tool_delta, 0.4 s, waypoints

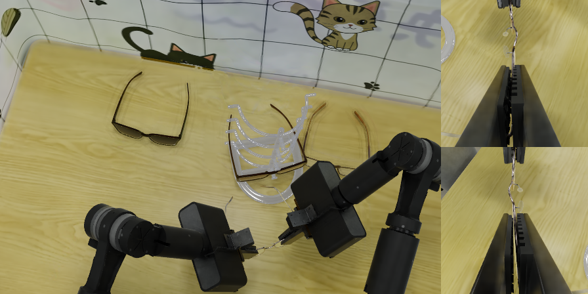R 121 1184 253, -57 76 -32, -33 14 93, 3. L 49 1185 227, 60 79 8, 31 -14 -94, 2. Camera 1326, 0 94 34, 100 0 0

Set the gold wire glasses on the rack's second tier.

R474503454482508505497 L553483509500503519498
